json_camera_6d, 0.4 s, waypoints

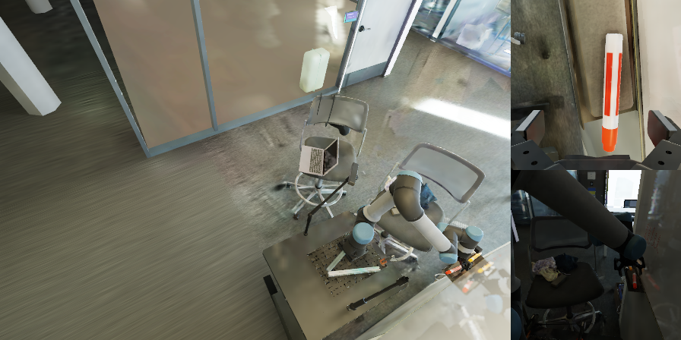R 1176 557 1532, 8 79 60, 34 55 -76, 84. Camera 1730, 0 -63 -78
{"arm": {"position": [1.176, 0.557, 1.532], "rotation": [0.938, -0.266, 0.223, 0.337, 0.549, -0.765], "gripper": 0.084}}

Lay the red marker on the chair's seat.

{"arm": {"position": [1.186, 0.574, 1.528], "rotation": [0.937, -0.268, 0.223, 0.338, 0.548, -0.765], "gripper": 0.024}}
